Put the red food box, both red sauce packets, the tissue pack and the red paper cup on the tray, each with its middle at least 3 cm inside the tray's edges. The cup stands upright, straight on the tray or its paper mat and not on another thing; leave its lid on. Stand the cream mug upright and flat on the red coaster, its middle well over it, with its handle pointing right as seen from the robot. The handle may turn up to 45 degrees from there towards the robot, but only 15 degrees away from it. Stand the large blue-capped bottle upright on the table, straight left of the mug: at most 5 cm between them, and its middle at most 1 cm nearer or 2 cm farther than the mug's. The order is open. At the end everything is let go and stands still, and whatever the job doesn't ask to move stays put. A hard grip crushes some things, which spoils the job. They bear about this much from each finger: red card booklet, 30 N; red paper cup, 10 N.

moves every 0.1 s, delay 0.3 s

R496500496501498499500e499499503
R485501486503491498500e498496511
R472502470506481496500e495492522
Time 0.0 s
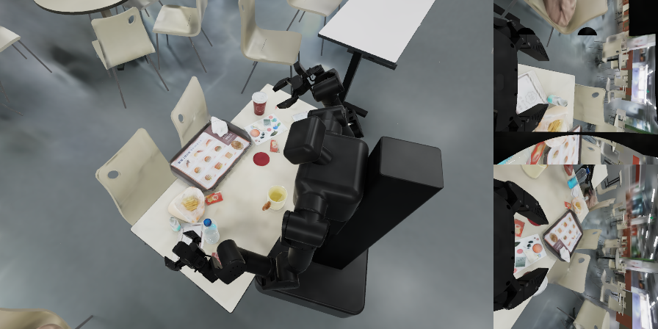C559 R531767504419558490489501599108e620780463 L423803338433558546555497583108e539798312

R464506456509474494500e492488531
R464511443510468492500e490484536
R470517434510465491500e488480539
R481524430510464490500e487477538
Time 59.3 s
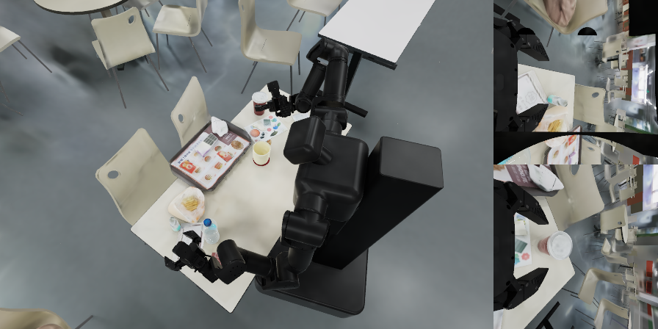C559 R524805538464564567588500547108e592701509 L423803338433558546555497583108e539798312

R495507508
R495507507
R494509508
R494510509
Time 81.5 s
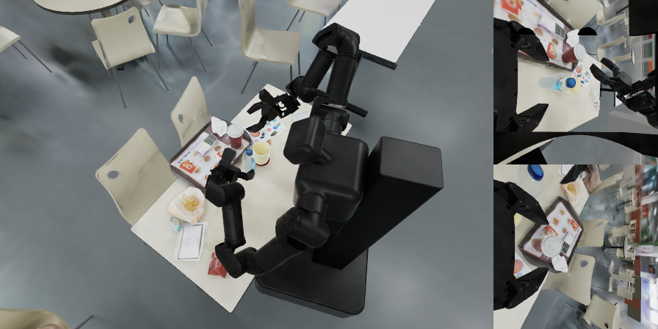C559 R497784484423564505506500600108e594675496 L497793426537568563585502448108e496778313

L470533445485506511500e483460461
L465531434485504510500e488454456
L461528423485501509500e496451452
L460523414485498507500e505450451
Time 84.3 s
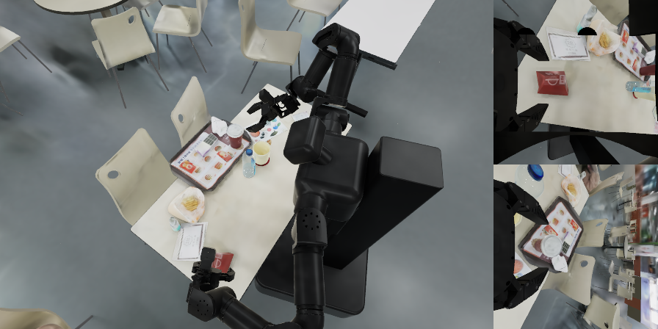C559 R497784484423564505506500600108e594675496 L470817321510589544597501476108e530730251

L505520507
L504514504
L502510503
L501508502
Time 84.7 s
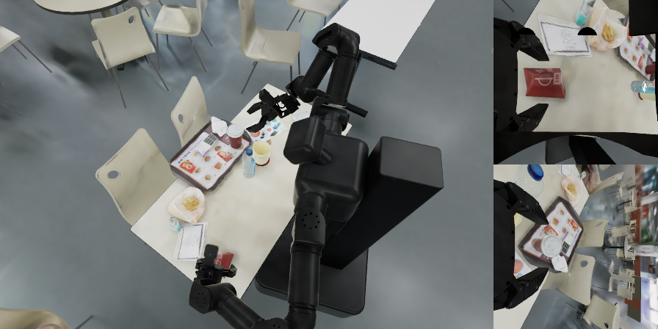C559 R497784484423564505506500600108e594675496 L471826325511589544597501476108e525730253

L501505500500501500494
L501502499500501500494
L500501499500500500487
L500501499500500500487
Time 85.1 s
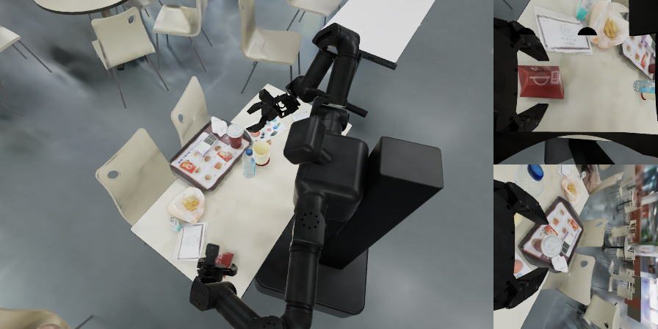C559 R497784484423564505506500600108e594675496 L472829326511589544597500476107e523730253

L500501499500500500487
L500502498500500499487
L500501499500500499487
L501500500500500500487
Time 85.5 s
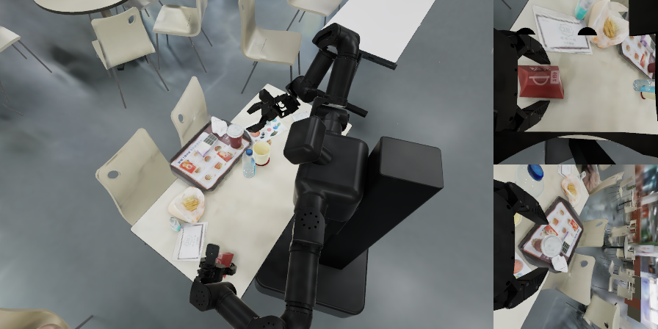C559 R497784484423564505506500600108e594675496 L472829326511589544597501475091e523730253

L501500500500500500487
L501501500499500500487
L500501500499500500487
L500501500500500500494
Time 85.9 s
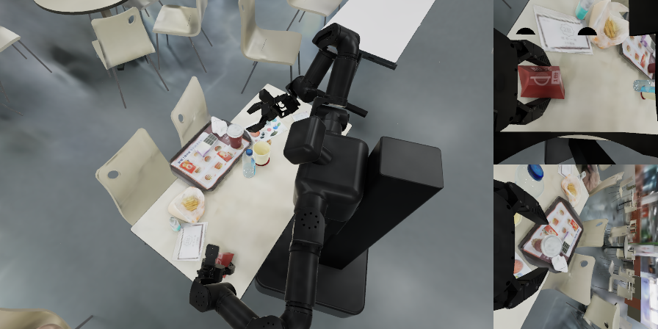C559 R497784484423564505506500600108e594675496 L472829326511589545597500475081e523730253

L500501500500500500494
L500496500500500500494
L500491500500500500504
L500482500
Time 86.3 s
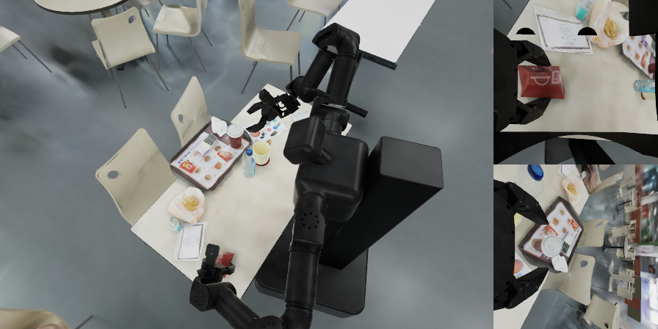C559 R497784484423564505506500600108e594675496 L472829326511589544597500475081e523730253

L498475501
L497482502
L496492502
L498497501
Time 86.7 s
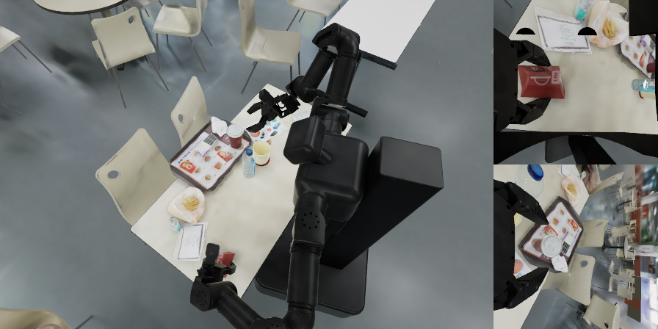C559 R497784484423564505506500600108e594675496 L473824325512589544597499476081e525730253

L498498500
L498498500
L498498500
L498498500
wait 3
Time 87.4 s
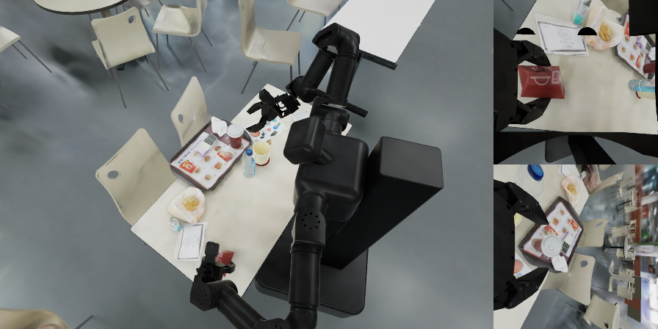C559 R497784484423564505506500600108e594675496 L472822326511589544597500475081e528730252

hold
L500477500500494500500
L500454501500489500500
L495454521500487501500
L491465537500487501500
L493481541500491501500
L493493538500493502500
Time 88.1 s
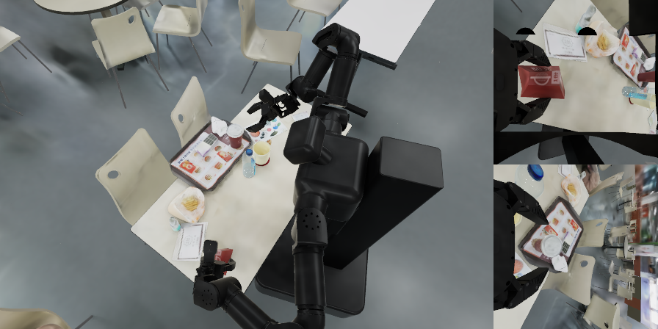C559 R497784484423564505506500600108e594675496 L471809328505589545600499491081e531729251

L495500536500492501500
L498501521499496500500
L498501520499496500500
L494501529500492500500
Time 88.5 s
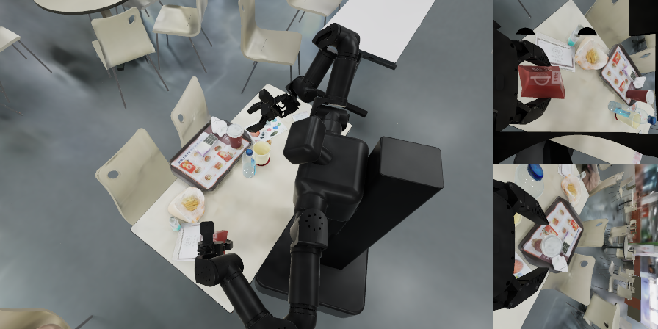C559 R497784484423564505506500600108e594675496 L468804342498589546600500504081e524729253

L494500535499493500500
L495501520499496500500
L494500520499496501500
L493501528500492500500
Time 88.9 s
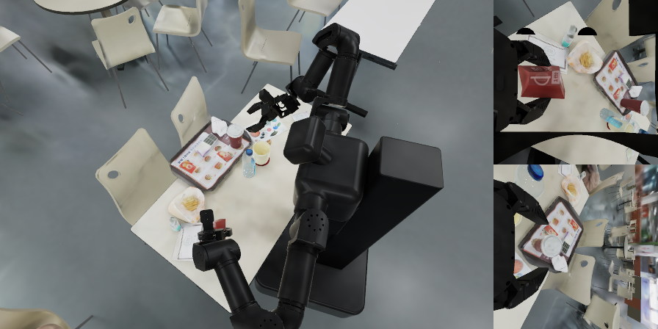C559 R497784484423564505506500600108e594675496 L467805356494589545599499515081e512727258

L493501534500492500500
L494502519499495500500
L495501521499495500500
L493501529499492500500
